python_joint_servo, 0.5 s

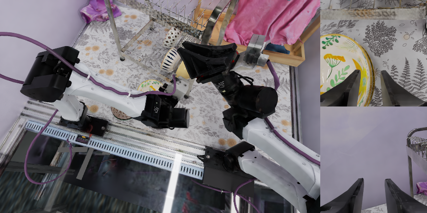R joints 41 53 22 69 -21 26, 169 -47 386, 30 76 58, 95 -28 -13, 24. L joints -82 102 60 -31 -59 -50, 181 -2 94, 90 -3 -44, -18 -94 -30, 23. Camera -135 -64 705, 39 11 -91, 26 -96 0
right.servo_j([0.720, 0.924, 0.388, 1.204, -0.365, 0.462])
right.gripper.move(0.024)
left.servo_j([-1.435, 1.784, 1.042, -0.534, -1.037, -0.880])
left.gripper.move(0.023)

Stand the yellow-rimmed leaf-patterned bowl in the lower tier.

left.servo_j([-1.426, 1.801, 0.995, -0.476, -1.011, -0.868])
left.gripper.move(0.024)
